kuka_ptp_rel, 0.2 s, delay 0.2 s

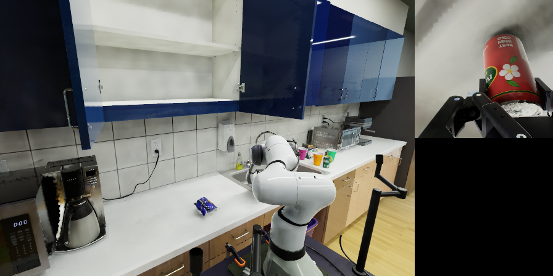R joints -39 74 -6 -72 16 174 -13, 578 -585 -46, 34 -37 -87, 71 71 -2, 58. Camera -344 566 720, 81 -54 -24, -56 -83 0

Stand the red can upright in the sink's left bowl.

PTP_REL {A1 0.04, A2 0.02, A3 -0.05, A4 -0.03, A5 -0.01, A6 0.07, A7 -0.05}
GRIP(18.3)
